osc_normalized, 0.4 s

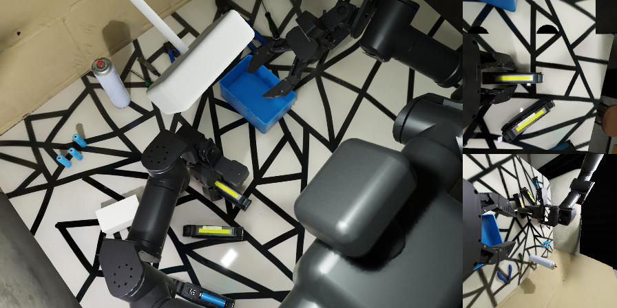R 377 -217 229, 31 76 -57, 93 -37 1, 70. L 311 6 21, -26 -2 -97, -8 100 0, 42. Camera 130 190 1201, 18 -22 -96, -78 -63 0

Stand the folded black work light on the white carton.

[0.000, 0.000, 0.000, 0.000, 0.000, 0.000, -0.30, 0.001, -0.002, 0.006, -0.003, 0.000, 0.003, 1.00]
